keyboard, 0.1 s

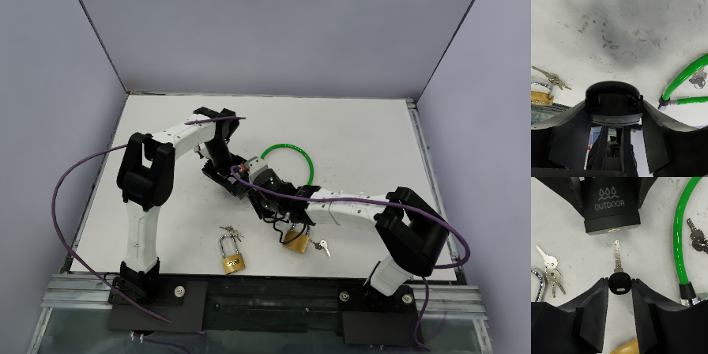R -22 843 438, -45 69 57, 78 -1 62, 24. L -89 858 502, 19 96 -19, 67 1 74, 54. Camera 925, 0 85 53, 100 1 0

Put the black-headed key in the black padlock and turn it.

R> f1 x6 L> x6
